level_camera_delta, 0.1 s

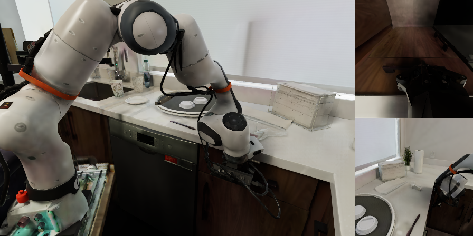R 249 551 670, 24 90 36, -85 1 53, 0. Camera 432, 0 39 92, 100 0 0

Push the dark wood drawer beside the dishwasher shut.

R505507508500500502500
